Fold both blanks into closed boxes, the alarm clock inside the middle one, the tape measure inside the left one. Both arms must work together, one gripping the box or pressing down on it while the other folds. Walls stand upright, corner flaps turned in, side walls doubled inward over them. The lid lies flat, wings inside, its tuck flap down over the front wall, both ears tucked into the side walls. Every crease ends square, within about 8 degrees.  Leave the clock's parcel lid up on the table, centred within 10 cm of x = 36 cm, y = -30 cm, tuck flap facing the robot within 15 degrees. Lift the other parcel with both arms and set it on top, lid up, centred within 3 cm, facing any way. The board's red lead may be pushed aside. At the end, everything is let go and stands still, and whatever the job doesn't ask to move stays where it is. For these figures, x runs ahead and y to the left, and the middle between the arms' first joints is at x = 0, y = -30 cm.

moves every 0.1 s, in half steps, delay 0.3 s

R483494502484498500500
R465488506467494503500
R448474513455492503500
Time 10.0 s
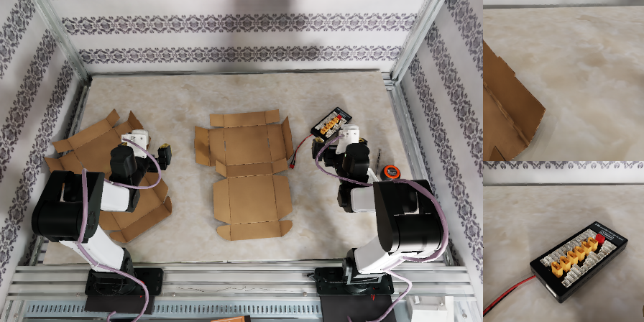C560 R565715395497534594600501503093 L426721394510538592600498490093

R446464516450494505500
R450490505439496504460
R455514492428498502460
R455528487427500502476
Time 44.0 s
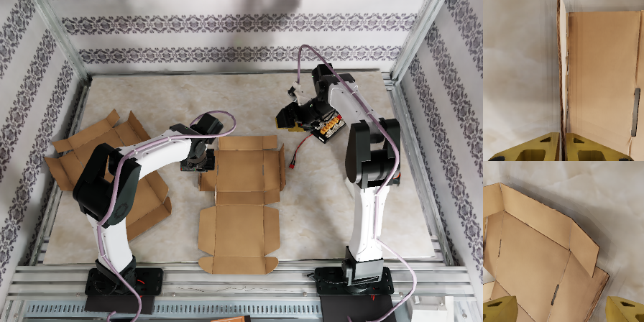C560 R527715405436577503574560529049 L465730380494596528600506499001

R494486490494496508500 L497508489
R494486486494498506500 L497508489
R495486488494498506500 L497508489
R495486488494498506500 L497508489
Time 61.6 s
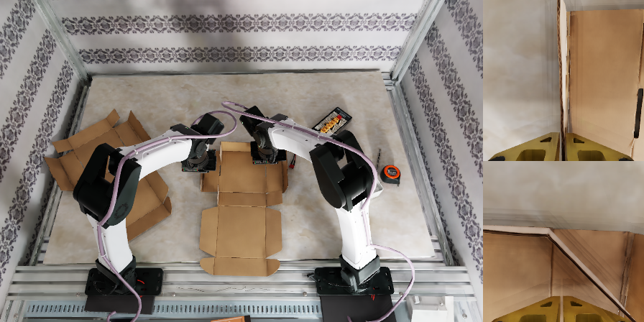C560 R516735388507596527600492503000 L466730380497596527600504498001

R475464548566510513500 L487506495497496505500
R475462546568510514500 L487506495497496505500
R474460545568510514500 L487506495497498505500
R475460543549510515500 L487506495497498505500
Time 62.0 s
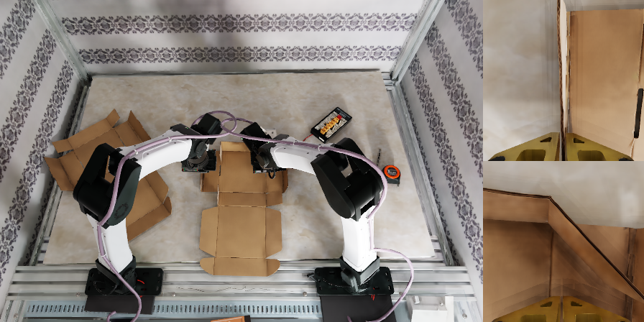C560 R517738386507589545599490504000 L466730380497596527600504498001

R474464540531510514500 L487506495497498505500
R477466538522508514500 L487506495497498505500
R481468535520510513500 L487506495497498505500
R481468535520508513532 L487506495497498505500
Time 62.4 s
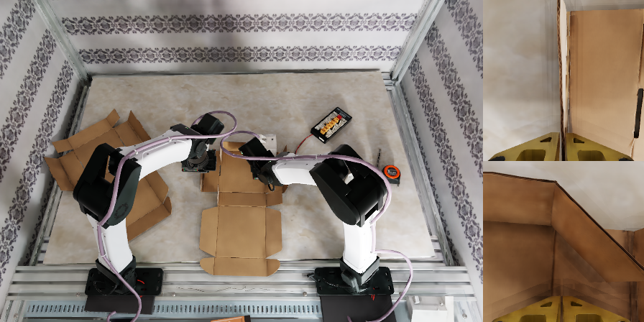C560 R516738387506580560600490502000 L466730380497596527600504498001

R481468535520508513532 L487506495497498505500
R481468535520508513521 L487506495497498505500
R479470534518508512500 L487506495497498505500
R481472531518508509500 L487506495497498505500
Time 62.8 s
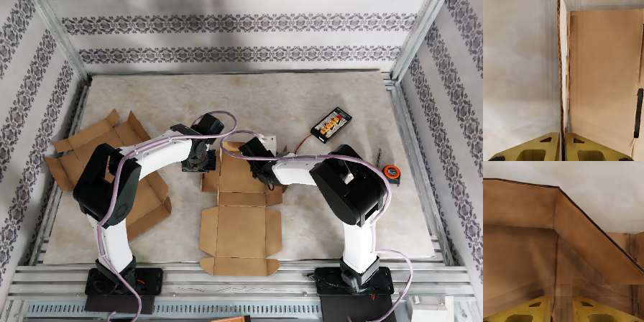C560 R516738387506580560600491502021 L466730380497596527600504498001

R486474526516506508500 L487506495497498505500
R486440513512504507500 L487506495497498505500
R488406496507502504500 L487506495497498505500
R493388476500500509518 L487506495497496505500
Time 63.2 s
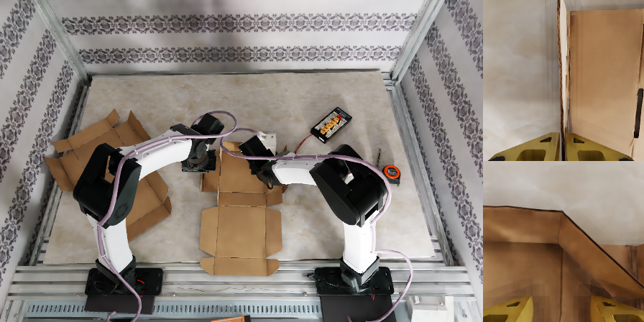C560 R514735390505576565600495499032 L466730380497596527600504498001

R500386457493496512518 L487506495497498505500
R518444437478494520509 L487506495497498505500
R525502423462488525500 L487506495497498505500
R529536411453484532500 L487506495497498505500
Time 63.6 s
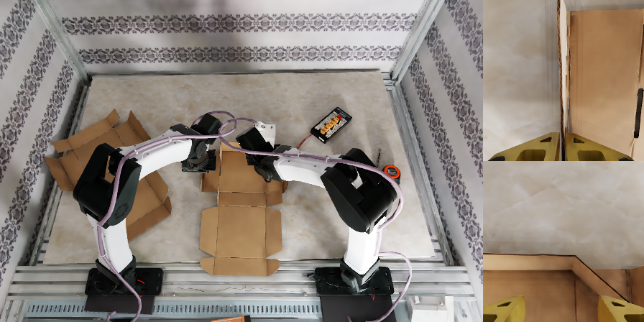C560 R512718391500571570600503497049 L466730380497596527600504498001

R536548403449484536500 L487506495497498505500
R530534402451482542500 L487506495497498505500
R518518403454480548500 L487506495497498505500
R513512403455478551500 L487506495497498505500
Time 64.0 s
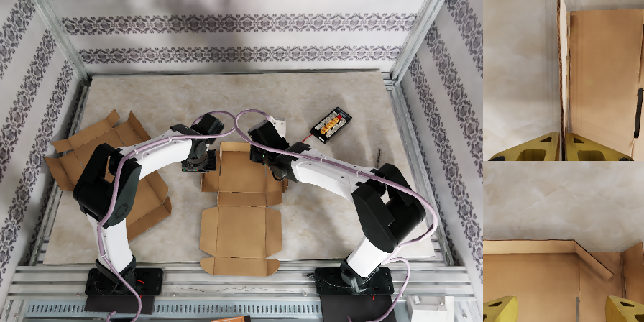C560 R515714384488576563599516499049 L466730380497596527600504498001

R513514400455476551500 L487506495497498505500
R509514398454476548500 L487506495497498505500
R507514397456474549500 L487506495497498505500
R498512415465476536500 L487506495497498505500
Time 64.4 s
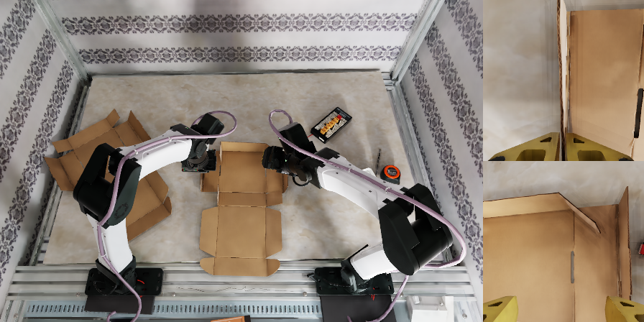C560 R521714375469580551593537499049 L466730380497596527600504498001

R499512418466476534500 L487506495497498505500
R498508424470476531500 L487506495497498505500
R506510426472478531500 L487506495497498505500
R503508427476478528500 L487506495497498505500
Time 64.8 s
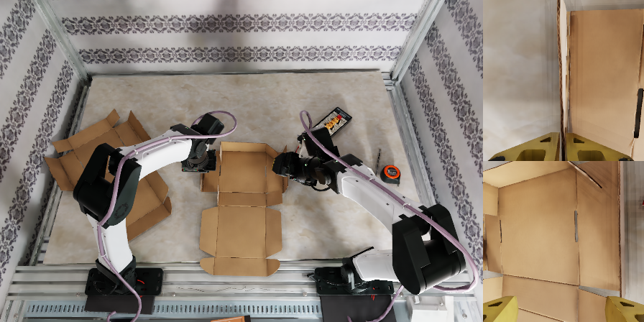C560 R524713366449578537583556496049 L466730380497596527600504498001

R497508430478478524500 L487506495497498505500
R496506436479480523500 L487506495497498505500
R496506439481482522500 L487506495497498505500
R498506440481482522500 L487506495497498505500
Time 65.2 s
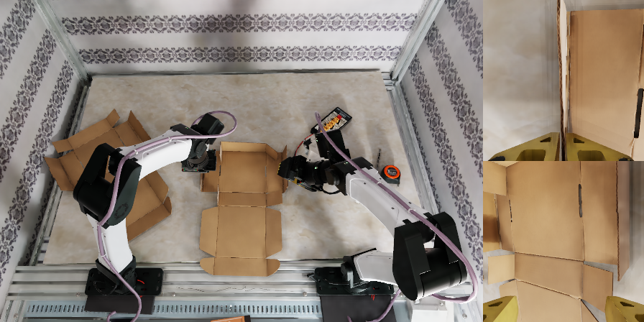C560 R527713361440574529576564493049 L466730380497596527600504498001

R499506443482482520500 L487506495497498505500
R494506452486484513500 L487506495497498505500
R492510460489484508500 L487506495497498505500
R491510461490486506500 L487506495497498505500
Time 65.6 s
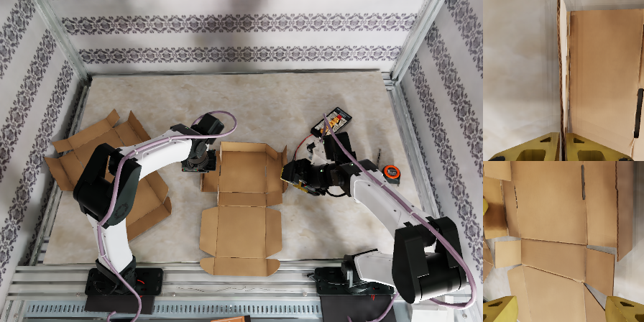C560 R528713358435572525572569492049 L466730380497596527600504498001

R491510461490486506500 L487506495497498505500
R490508463490488506500 L487506495497498505500
R490508463489488508500 L487506495497498505500
R492508464489488508500 L487506495497498505500
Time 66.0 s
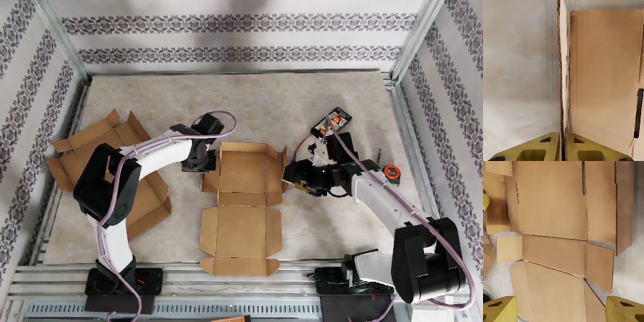C560 R528713358434571524572569493049 L466730380497596527600504498001

R492508464489488508500 L487506495497498505500
R491508466492490507500 L487506495497498505500
R494506474493492505500 L487506495497498505500
R496500486497496505500 L487506495497498505500
R497496496 L487506495497498505500
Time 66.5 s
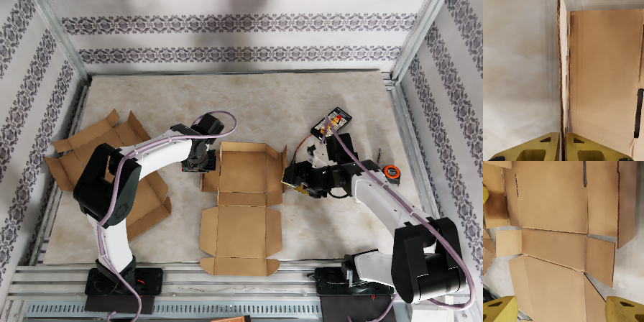C560 R528714355432571520571570493049 L466730380497596527600504498001

L487506495497498505500
L487506495497498505500
L487506495497498505500
L487506495497498505500
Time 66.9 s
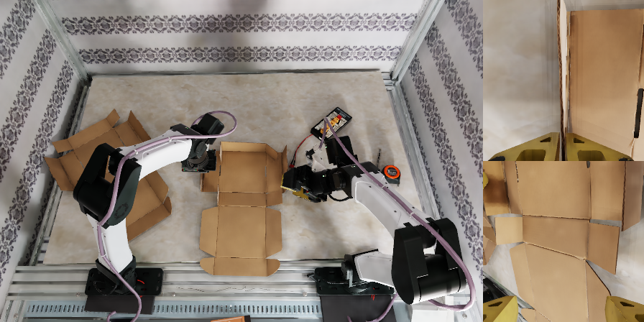C560 R527714353430570517570571493049 L466730380497596527600504498001

R497530501499500497500 L487506495497498505500
R494560499 L487506495497498505500
R493562501 L487506495497498505500
R491566509 L487506495497498505500
R487562520 L487506495497498505500
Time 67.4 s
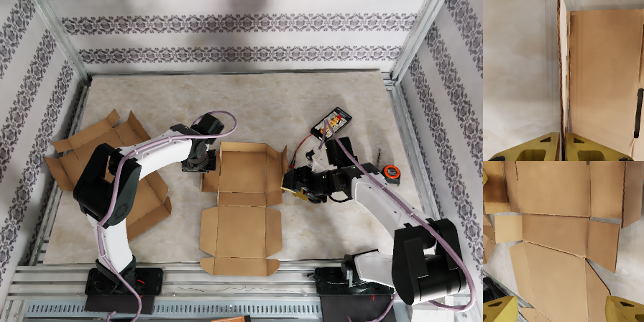C560 R527716352430570516570571493049 L466730380497596527600504498001

R488572523507502499500 L487506495497498505500
R489578521504504500500 L487506495497498505500
R493546526507506499500 L487506495497498505500
R494512528509506500500 L487506495497498505500
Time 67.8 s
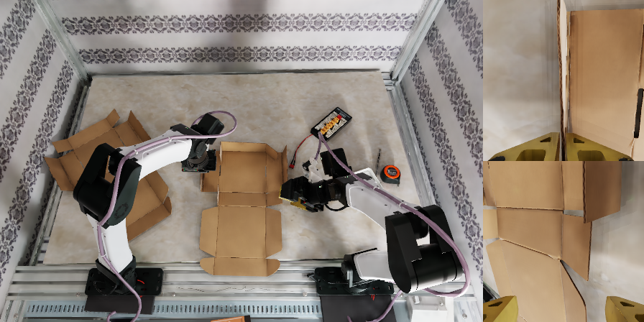C560 R526727350430571513570571493049 L466730380497596527600504498001

R500500500500500500500 L487506495497498505500
L487506495497498505500
R502502496 L487506495497498505500
R500502496 L487506495497498505500
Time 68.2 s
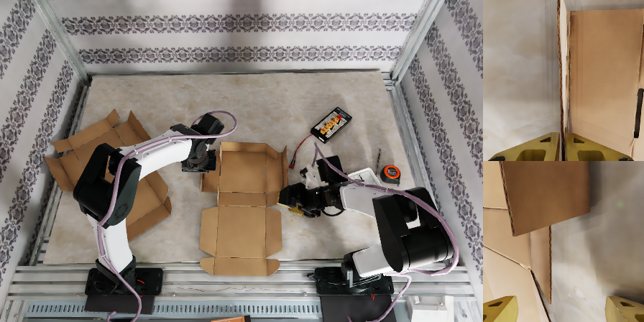C560 R526734350430570513570571492049 L466730380497596527600504498001

R500496509503502499500 L487506495497498505500
R498490521505504498500 L487506495497498505500
R497486530509506500500 L487506495497498505500
R497482539512508499500 L487506495497498505500
R497482535510508498500 L487506495497498505500
R497484530507506499500 L487506495497498505500
R480488528507506499500 L487506495497498505500
R461492527505506498500 L487506495497498505500
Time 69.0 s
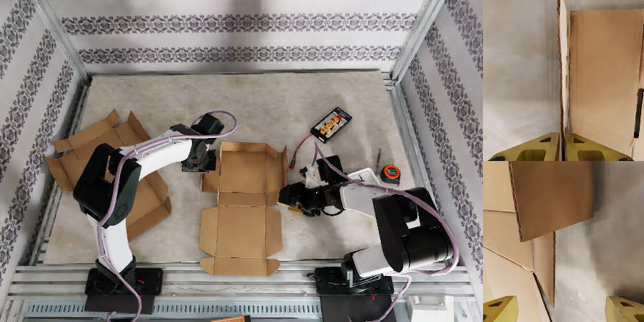C560 R526734350430570513570571493049 L466730380497596527600504498001

R449492527505506498500 L487506495497498505500
R447496531505508498500 L487506495497498505500
R469498536504512497500 L487506495497498505500
R488498539505512496500 L487506495497498505500
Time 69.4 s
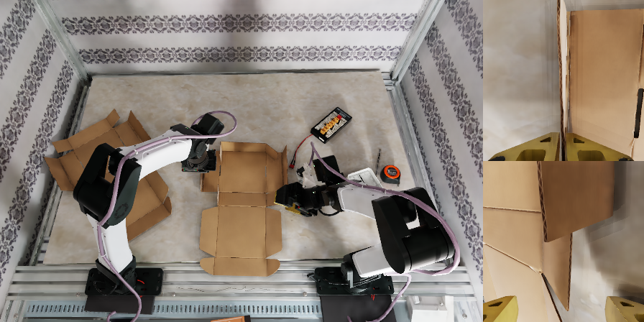C560 R521733349429570512570572495049 L466730380497596527600504498001

R500496538505510482500 L487506495497498505500
R502498535503504465500 L487506495497498505500
R499500527499502459500 L487506495497498505500
R502506517497502455500 L487506495497498505500
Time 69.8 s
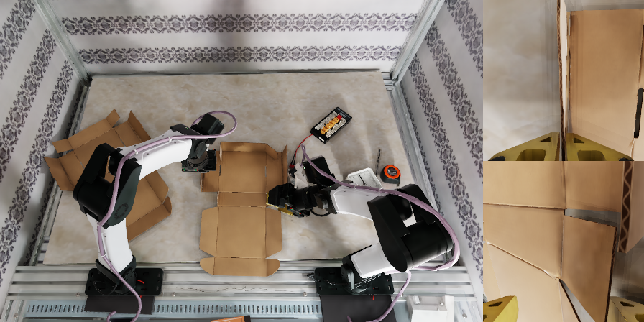C560 R518733350430571513570571494049 L466730380497596527600504498001

R512516507493502453500 L487506495497498505500
R516520504492502451500 L487506495497498505500
R514518508492502451500 L487506495497498505500
R514514508494500452500 L487506495497498505500
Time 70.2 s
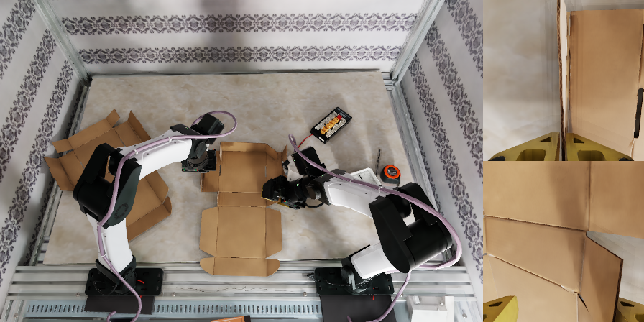C560 R515730353439579513579561497049 L466730380497596527600504498001

R514514508496500452500 L487506495497498505500
R515514506496502452500 L487506495497498505500
R515514506496502452500 L487506495497498505500
R515516506497504451500 L487506495497498505500
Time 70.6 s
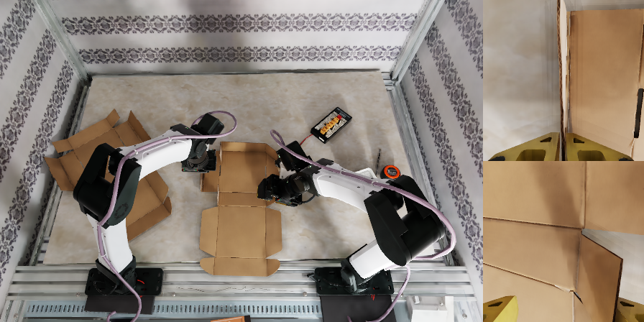C560 R515730353454589509589546498049 L466730380497596527600504498001

R515514506499506452487 L487506495497498505500
R518514505499506452487 L487506495497498505500
R520512506501508451492 L487506495497498505500
R519512508506508451500 L487506495497498505500
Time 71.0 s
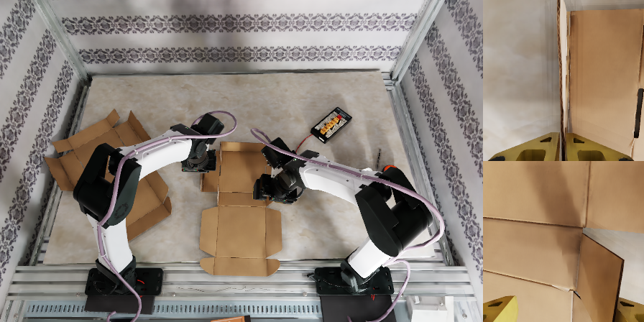C560 R513730352471596506596529502043 L466730380497596527600504498001

R518510509514508453500 L487506495497498505500
R519510510522508455500 L487506495497498505500
R523508512531510464500 L487506495497498505500
R524506515537512470500 L487506495497498505500
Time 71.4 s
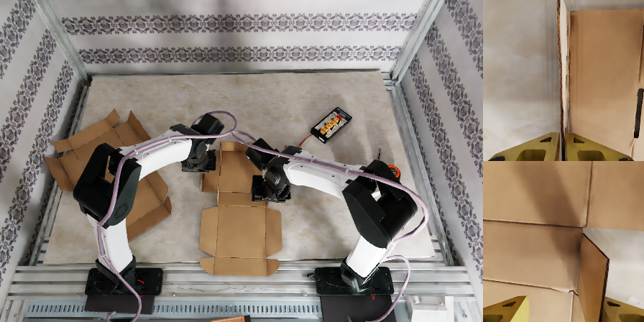C560 R512731352485599507599514503036 L466730380497596527600504498001

R522506519542512477484 L487506495497498505500
R518502521547512484484 L487506495497498505500
R512490529551512493492 L487506495497498505500
R504482534556512498500 L487506495497498505500
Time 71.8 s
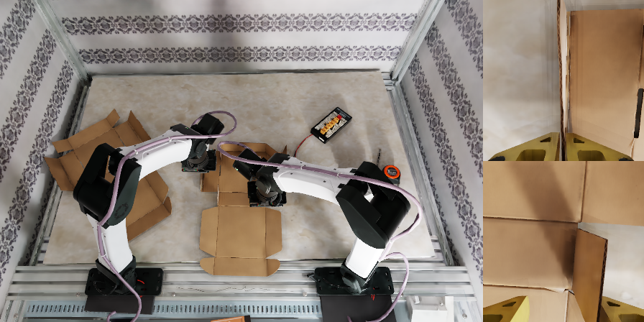C560 R512732350499599516600500505032 L466730380497596527600504498001

R503480538557512499500 L487506495497498505500
R501482537559510500500 L487506495497498505500
R502480535559510500500 L487506495497498505500
R501476537560510503500 L487506495497498505500
